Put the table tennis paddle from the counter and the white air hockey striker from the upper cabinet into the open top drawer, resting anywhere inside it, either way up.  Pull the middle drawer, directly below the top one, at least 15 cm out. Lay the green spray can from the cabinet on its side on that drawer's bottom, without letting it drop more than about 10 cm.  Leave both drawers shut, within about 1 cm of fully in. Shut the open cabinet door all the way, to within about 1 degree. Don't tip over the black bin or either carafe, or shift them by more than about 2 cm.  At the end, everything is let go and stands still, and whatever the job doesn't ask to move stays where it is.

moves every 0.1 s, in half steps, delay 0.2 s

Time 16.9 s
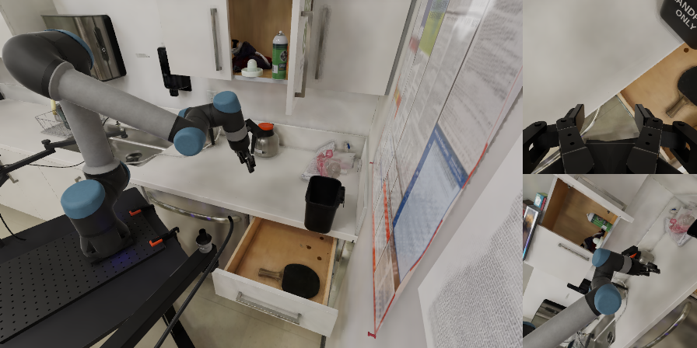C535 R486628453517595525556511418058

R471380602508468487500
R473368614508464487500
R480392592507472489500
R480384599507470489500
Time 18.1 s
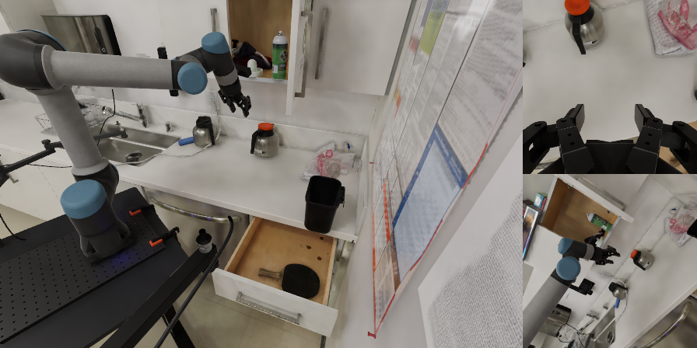C535 R478588490518590540583507445058

R513390612505478492500
R518380625505476492500
R522372637505476492500
R518400608504482494500
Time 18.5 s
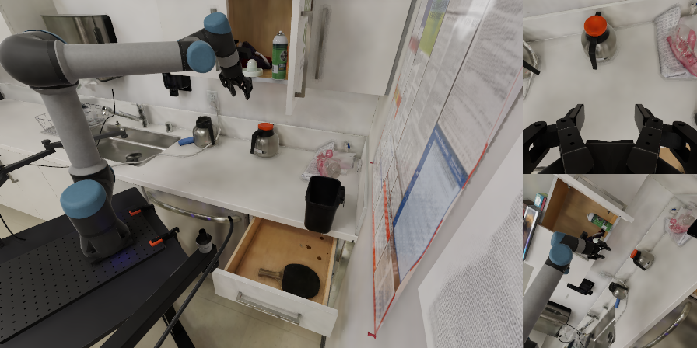C535 R479575503517589543588505453058

R519396612504482494500
R521394616504480494500
R525382627505478492500
R526374637505476492500
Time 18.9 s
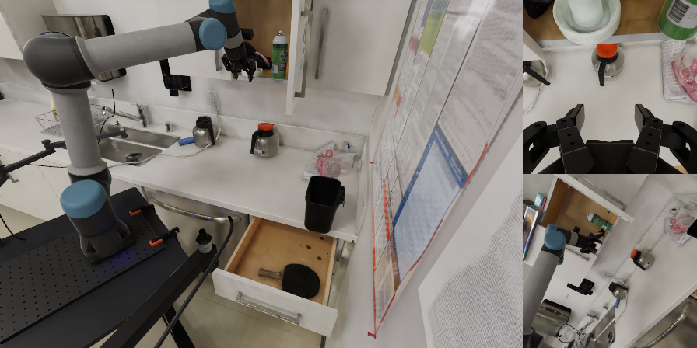C535 R482561517516587546592504461058

R520400608504482492500
R519398610504482494500
R513428578502488495500
R509450554503490497500
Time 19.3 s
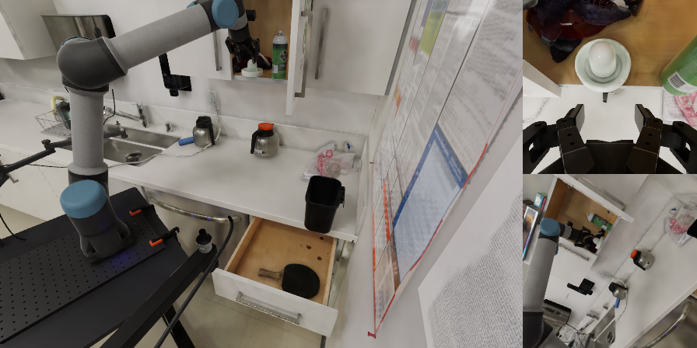C535 R485547532515586549595501470058

R505472532501494497500
R504486516
R503494508
R501498504
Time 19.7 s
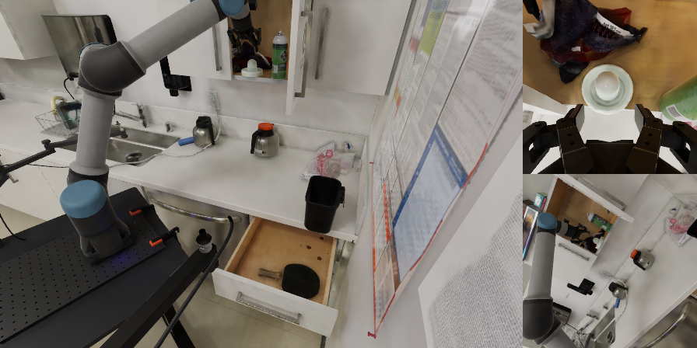C535 R486540540514585551596500474058

hold
hold
hold
hold
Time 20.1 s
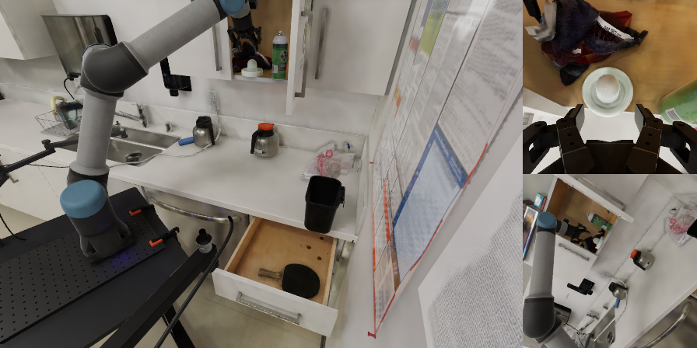C535 R486540541514585551597500474058

hold
R503508508502498499500
R504518516506496500500
R504526524508494499500
R506532528510492498500
R505532530512492498500
R505532530512490498500
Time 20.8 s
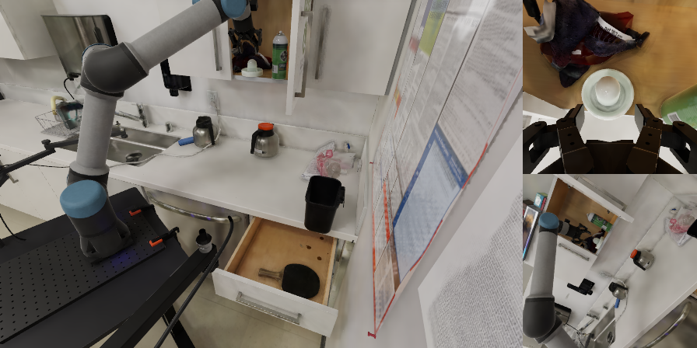C535 R487542542513584553597500476058

R505530532512490498500
R504528528511490496500
R504528528509494497500
R504532528506496498500
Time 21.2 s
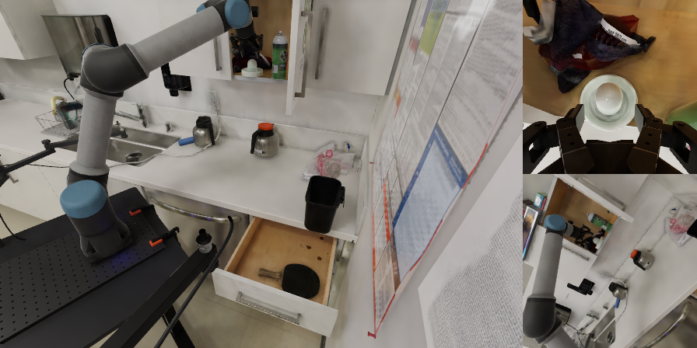C535 R487546546511581557598501480058

R504534528
R505536530
R505540530
R505542530502498499500
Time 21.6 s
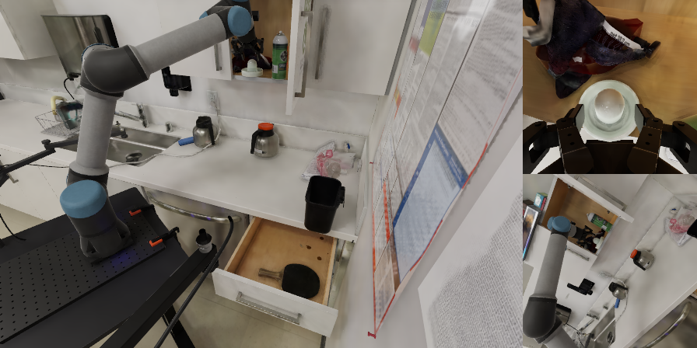C535 R488550550511579560598500482058

R505542530
R506542530
R504532522
R504524516
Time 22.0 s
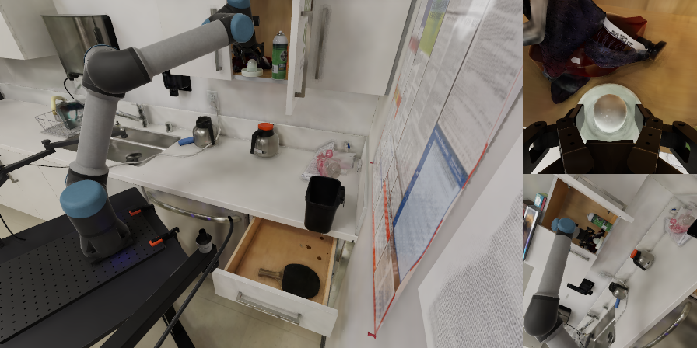C535 R488554553511579560598499482058

R502516510501500502460
R502510506501500502460
R501508502501500502460
R501506502
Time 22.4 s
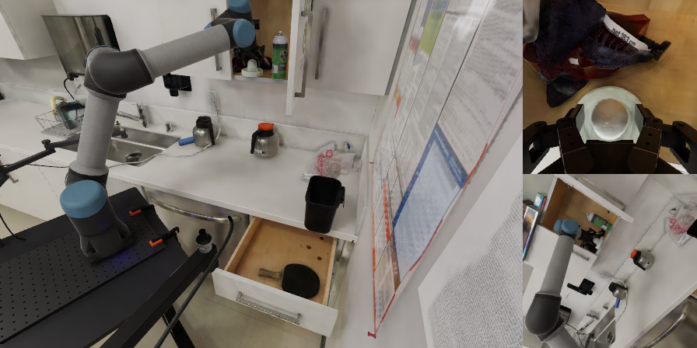C535 R489557555511579561599499483058

R500504500500500500460
R500504500498500501460
R500504500498500501460
R499504498498500501460
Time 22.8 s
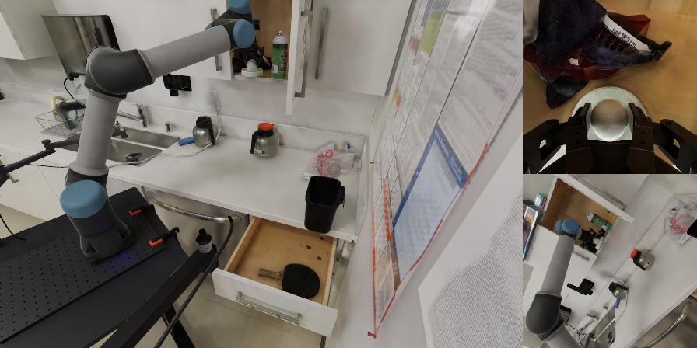C535 R489557556511579561599500483041

R499504498
R499504498
R500504500
R500504500
R496482484
R495460468
R490436442
R483412419
R480394397
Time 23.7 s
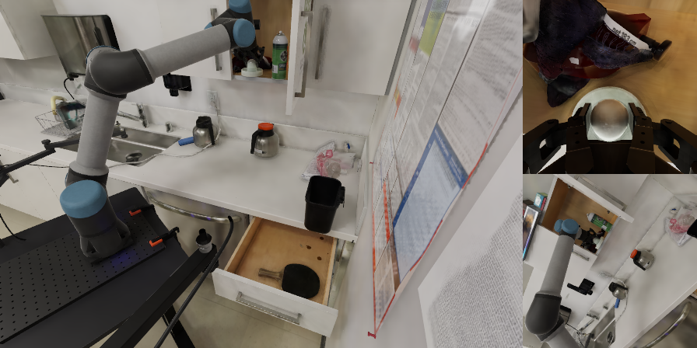C535 R489556555510579560599500483041

R475384384
R474380375
R472378370
R477404400
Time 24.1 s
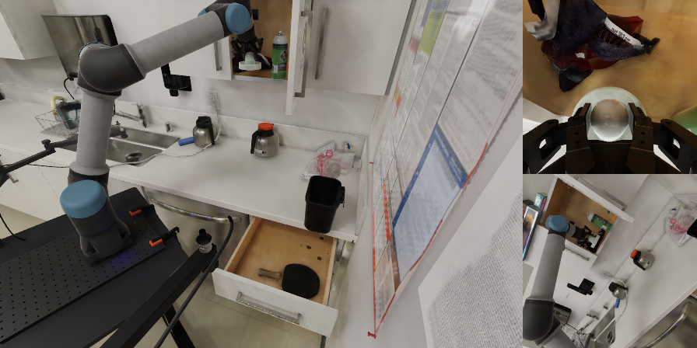C535 R487546544510579560599501483041

R483430430
R487454458
R492470477
R495478487
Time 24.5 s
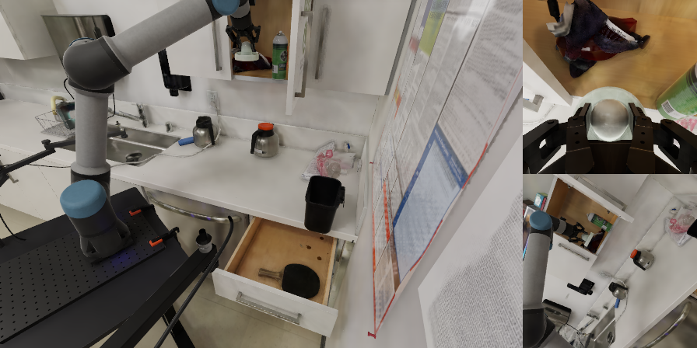C535 R484536532510579560599501483041

R495482491
R496486495
R497490497
R499494498
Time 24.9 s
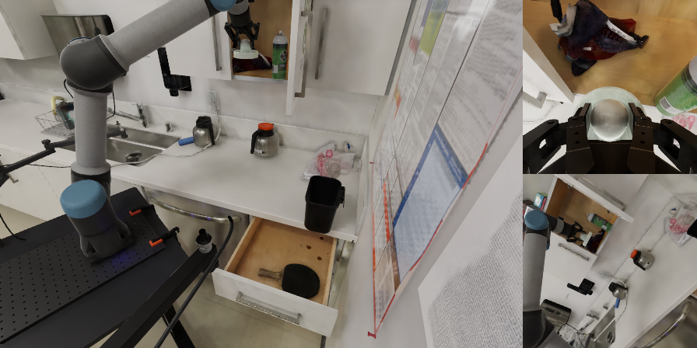C535 R484533530510579560599500483041

hold
hold
R501504502
R501504502
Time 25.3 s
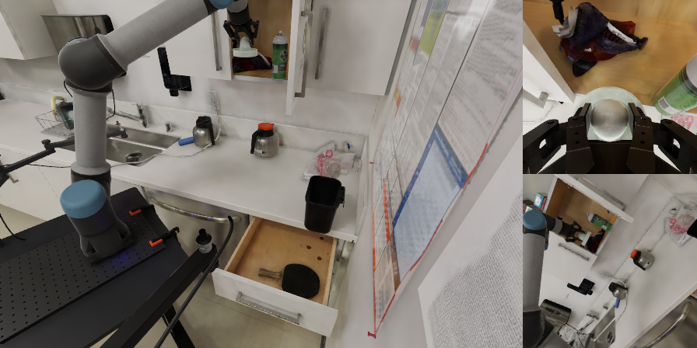C535 R484532529511579560599500483041

R501504502
R501504502
R501504502
R501504502
R501504502
R501504502
R501504502
R500504500
R500504500
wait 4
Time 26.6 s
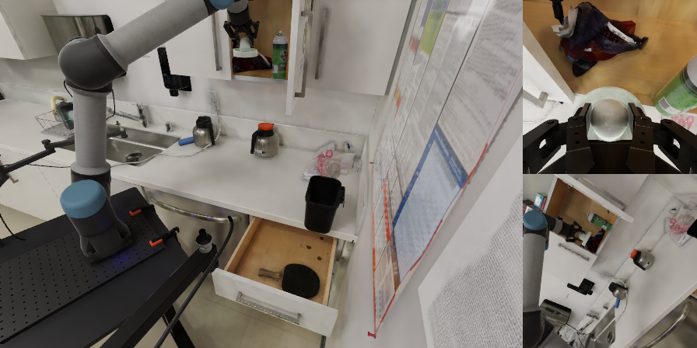C535 R484532530511579560599500483041

hold
R504502494
R511510479500502500490
R524524455
R537540425498504501490
R548556391497506499490
R555576359496508499490
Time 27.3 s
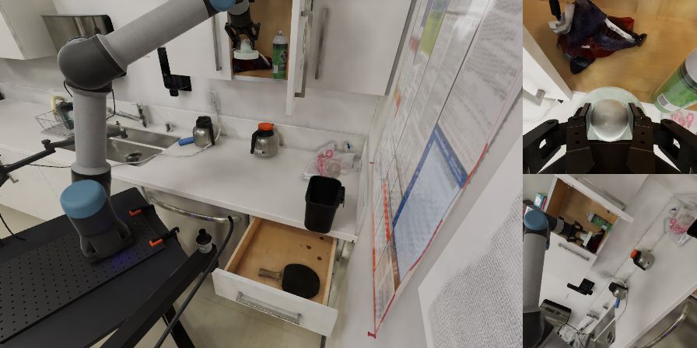C535 R485534528510579560598500483041

R558594330496510499490
R552614303496510499490
R542632281496512499490
R527604327497508499490
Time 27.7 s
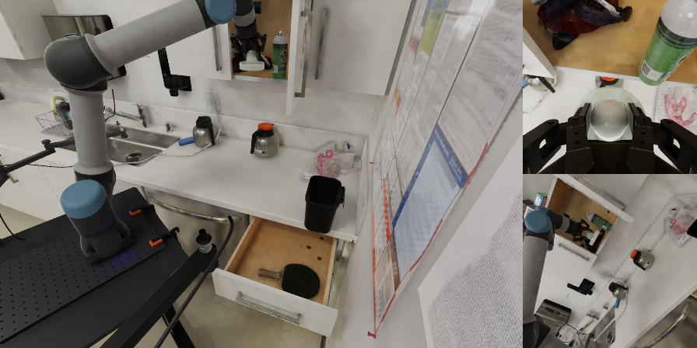C535 R492544512512580558598500479041

R514616316497510499490
R498630305498510501490
R482654285498512501490
R480626327500510500490
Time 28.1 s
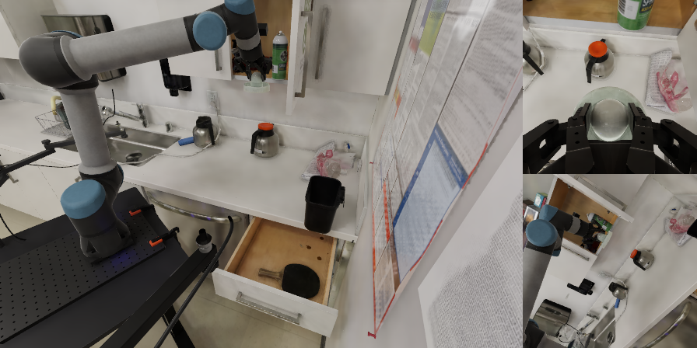C535 R496558489514581556597500475041

R461640323500510500490
R442652323502512499490
R423672315502514499490
R433636356502510499490
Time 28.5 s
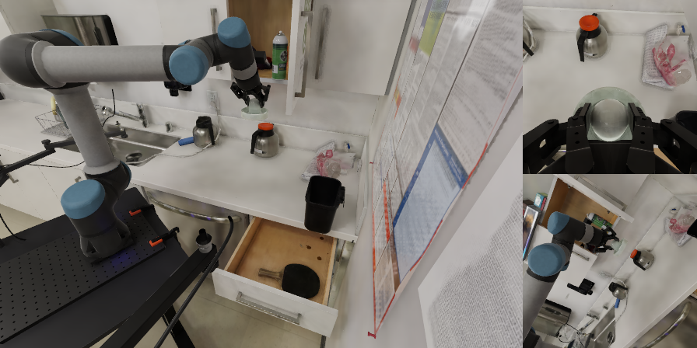C535 R494576466516582555596500471041

R418646362502512499490
R407650372504512499490
R391664376504512499490
R380672386505514496490
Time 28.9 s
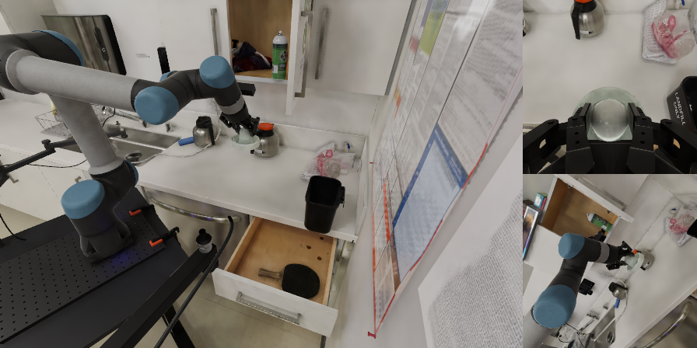C535 R485594447519582555594501466041

R377668402505514496490
R380658422505512496490
R392642441505512496490
R406622457505510496490
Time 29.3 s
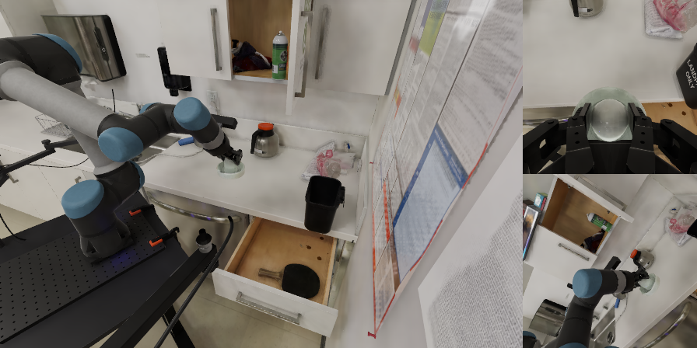C535 R472615432522581555592501461041

R423596470503508497490
R445568482503506497490
R464542490
R481524494
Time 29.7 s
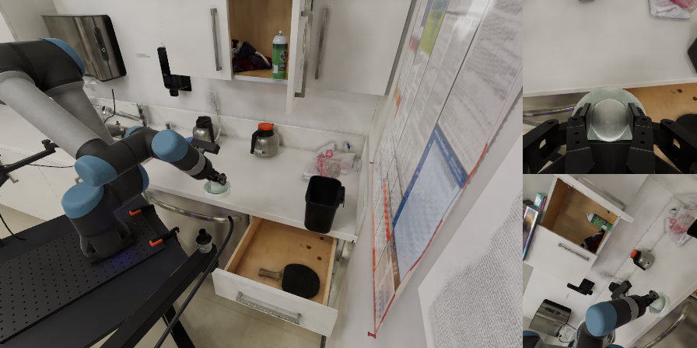C535 R460630426525579555590501457041

R490510497
R497504499
hold
hold
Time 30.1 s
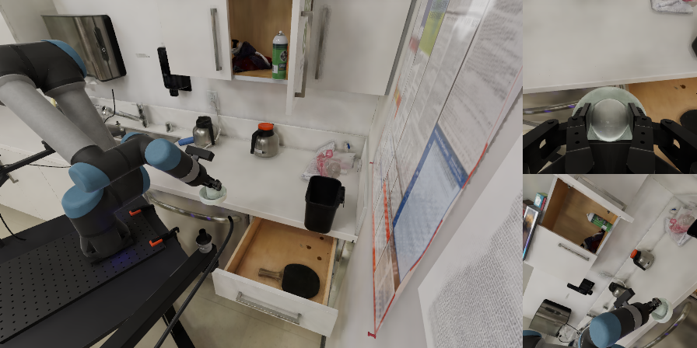C535 R457635425527579556590501456041

hold
R506498498
R517500494
R535506490500498500490
R560512483
R585524476498494501490
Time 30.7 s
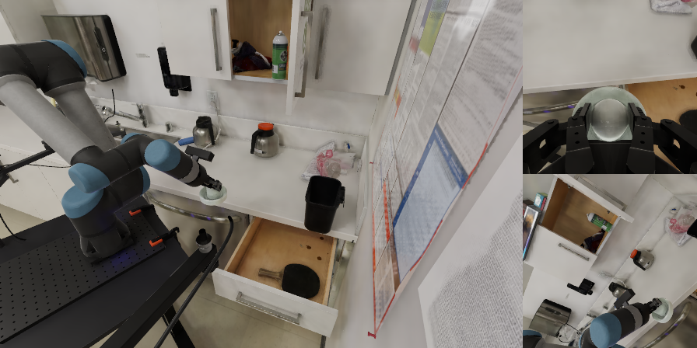C535 R457635425527579556590500456041

R611538473498494501490
R631556470498492501490
R649580472500492500490
R663606475500490500490
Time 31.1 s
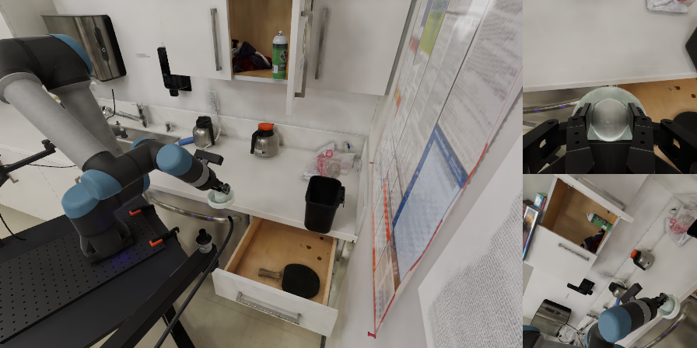C535 R466637423526579556591500458041

R670634481500490500490
R671662491500490500490
R665688502500490500490
R653712513500490500490
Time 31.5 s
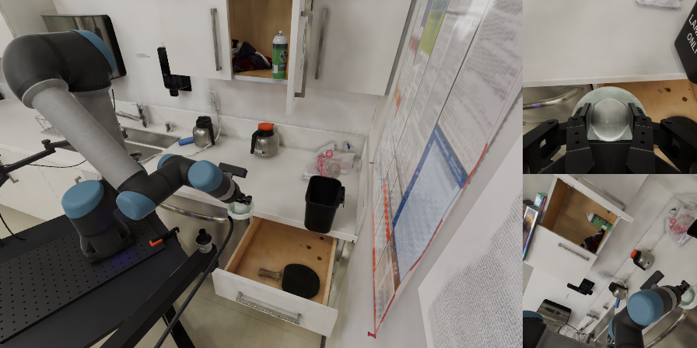C535 R485648419524579557592500461041

R612670515500492500490
R597680522500492500490
R583690530500492500490
R573708537500492500490
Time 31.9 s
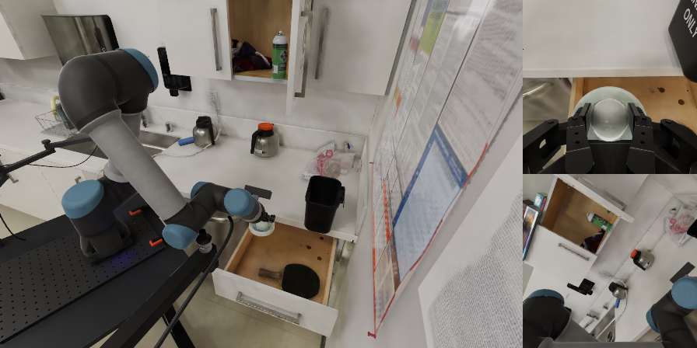C535 R503671420522579558594500465041

R562716543500492500490
R547712547500492500490
R531692544500492500490
R519660540
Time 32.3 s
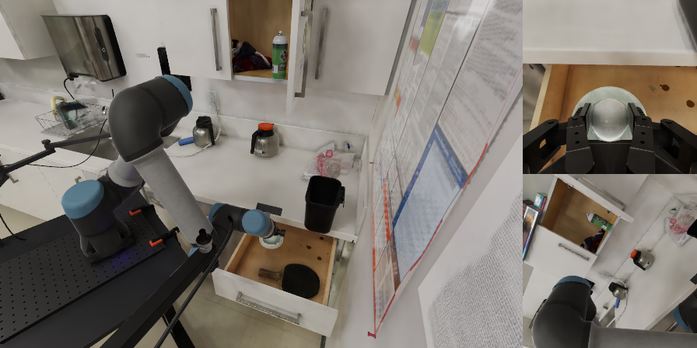C535 R512694423520579558595500468041

R511620530
R506578521
R503548514
R501526508
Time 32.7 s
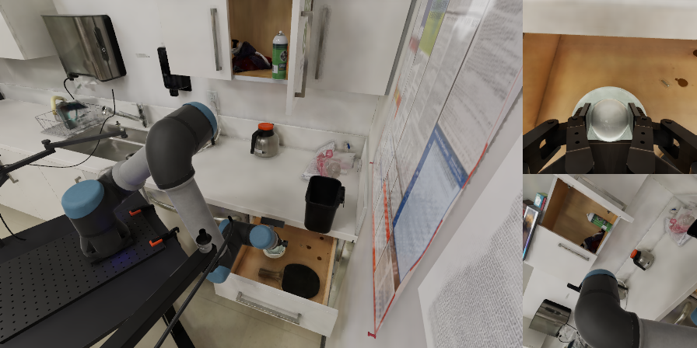C535 R515713428519579559596500470041

R502514506
R501508504
R501506504
R501504504
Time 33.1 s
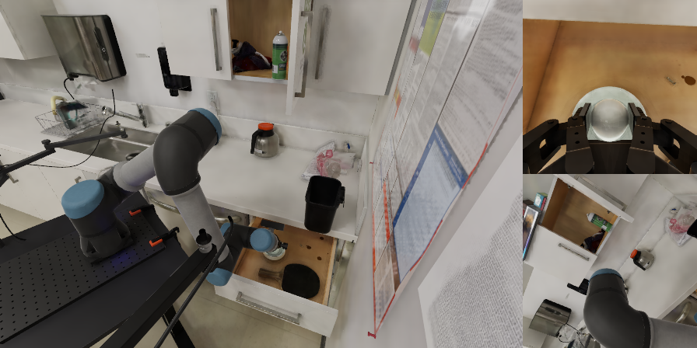C535 R515717429518579559596500471041

R501504502
hold
hold
hold
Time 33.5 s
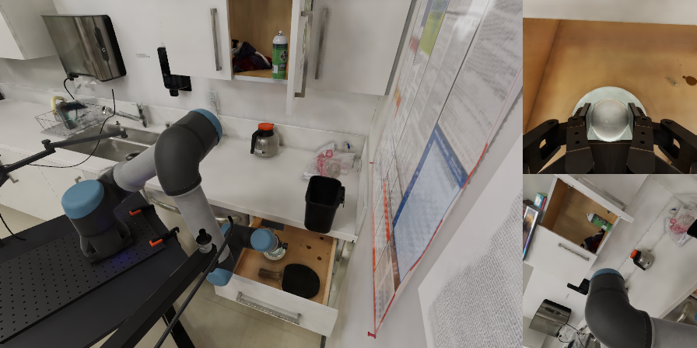C535 R515718429518579559596500471041

R499504498
R499510498
R499510498500500500521
R500508500500500500521
R500506500500500500521
R502502499500500500521
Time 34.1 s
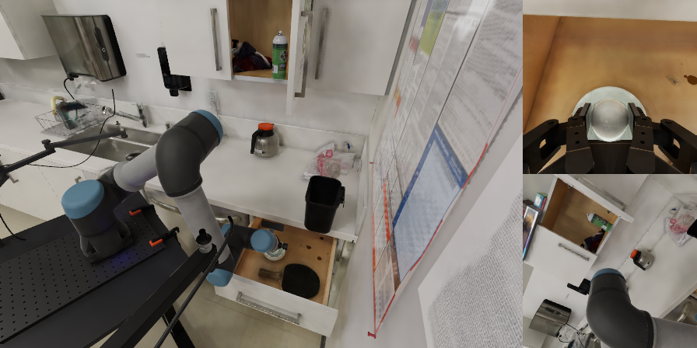C535 R515719429518579559596500471041

R499502498500500500517
R499500498
hold
hold
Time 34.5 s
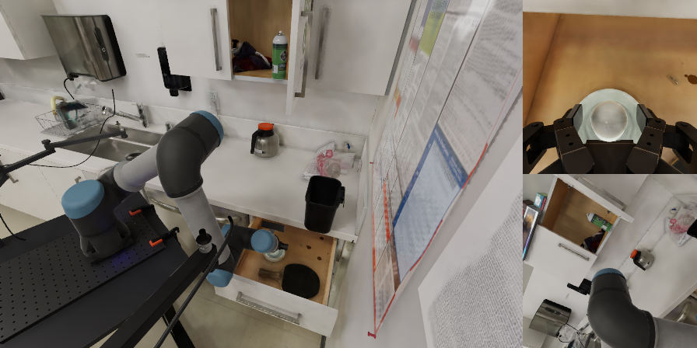C535 R515719429518579559596500471062

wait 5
R493468481
R488434462
R484404438501504504460
R482380419503506508460
R480374403509516518460
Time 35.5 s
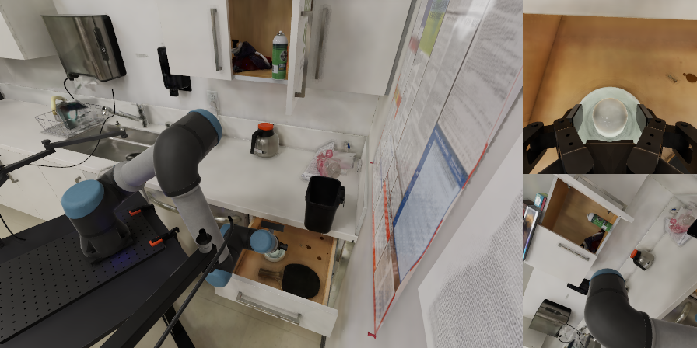C535 R514717427518579559596500471062

R480374390515524529490
R481378383519532536460
R482382379521536541469
R484384378522540543478
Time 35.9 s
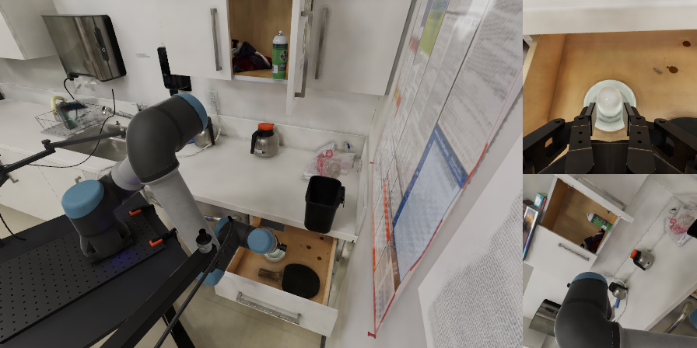C535 R512703416516578561594508466027

R487384375523540545478
R487384375523542545491
R489384374523542545500
R489384374523542545500
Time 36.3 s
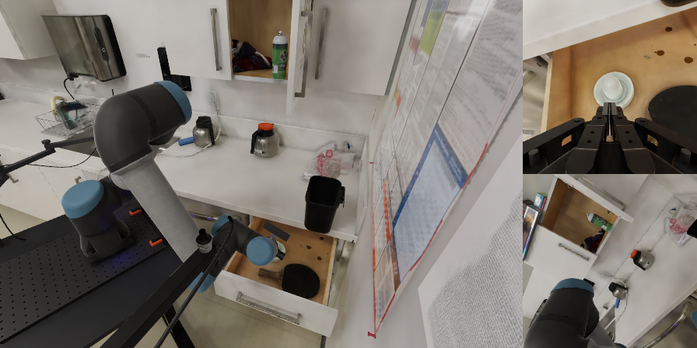C535 R509690402512575566584528453001

R489384374523542545500
R489382374525542544499
R488382373525542544499
R493408403519532534499
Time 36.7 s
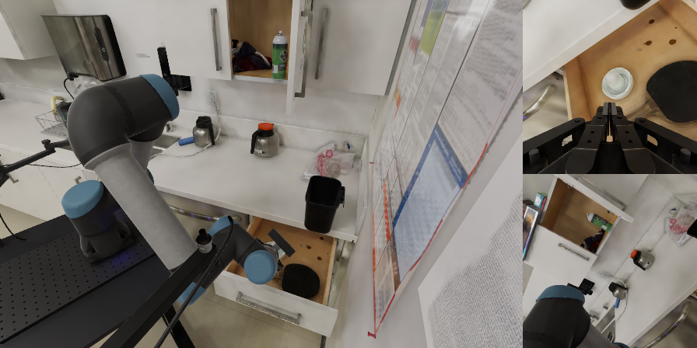C535 R507677387509570571567548444001

R495436434513522523499
R499460462507512512499
R501476480502506506499
R504486488
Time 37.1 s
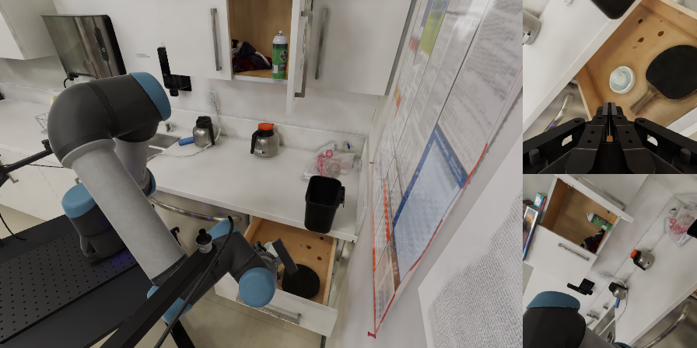C535 R506666375509565575550562440001

R504490492
R505492496
R503496497
hold
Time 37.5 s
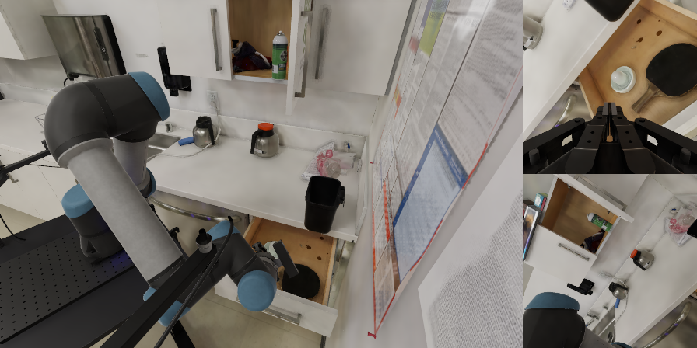C535 R506664373509565576548564440001

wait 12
R502514493502504506499
R506550470508514516499
R511604436515528531499
R513664402523542547499
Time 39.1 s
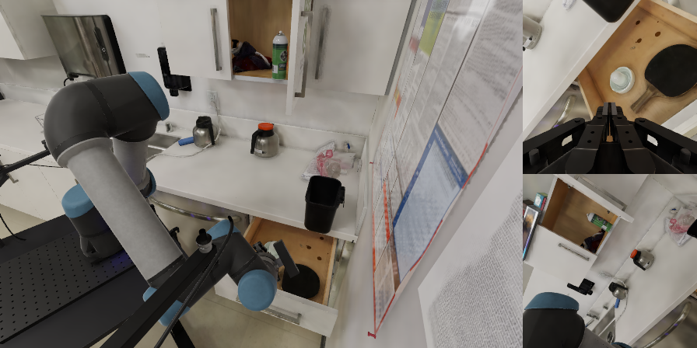C535 R506664372509565576548564439001

R507718378530554559499
R504684399527546550499
R493708398528550554499
R481714407529550556499
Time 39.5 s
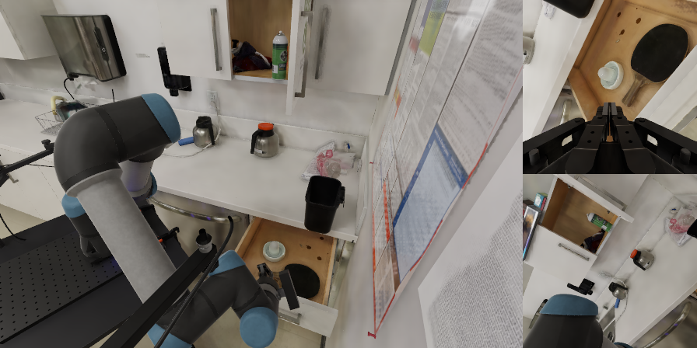C535 R507681363510560579527575440001

R474712416528548554499
R474680433525540546499
R481626454518528532499
R487578471511516519499
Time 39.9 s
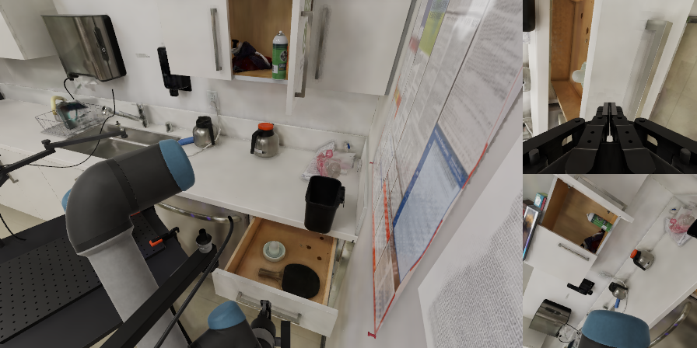C535 R505706352514553584497585447001

R494540483505510509499
R498520490503504503499
R502510493
R502504493
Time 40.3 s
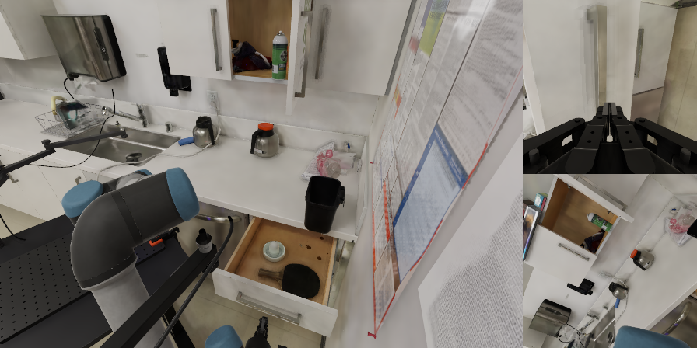C535 R503717348516550585484587453001

R502502495
hold
hold
hold
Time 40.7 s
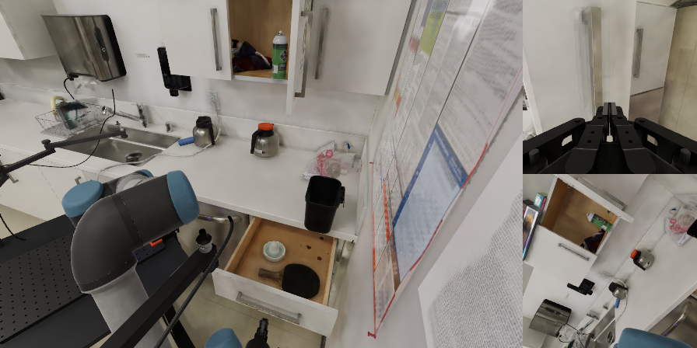C535 R503718347516549586483587453001

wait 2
R504500511
R508500523
R512500534
R514498544
R515498548
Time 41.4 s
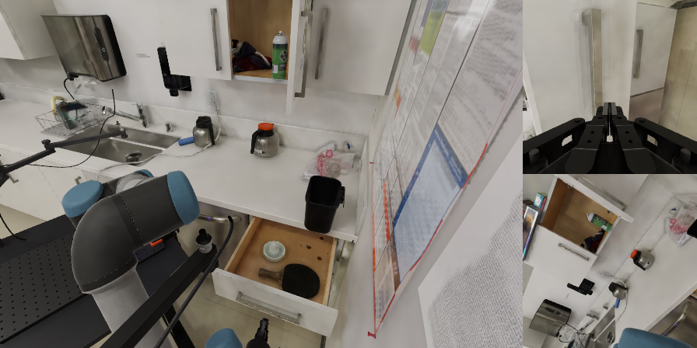C535 R504718348516549586483587453001

R516496550
R518496549
R515496541
R515496541
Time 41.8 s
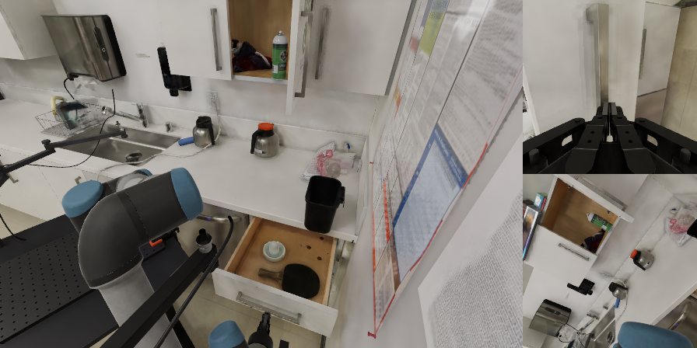C535 R506719353516549586483587453001

R516494543
R516494545
R518494549
R518494549
